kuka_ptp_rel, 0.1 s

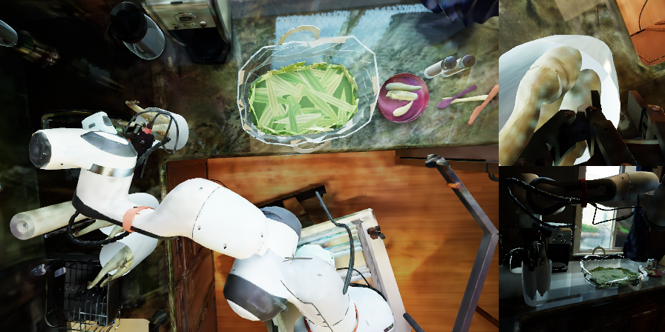R joints 11 59 48 -56 -46 100 3, 645 424 369, 5 -8 -100, -74 66 -9, 32. Camera 490 51 1066, -4 9 -100, -31 -95 -7

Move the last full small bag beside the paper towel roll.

PTP_REL {A1 0.03, A2 0.04, A3 -0.01, A4 0.03, A5 0.00, A6 -0.07, A7 -0.04}
GRIP(31.5)
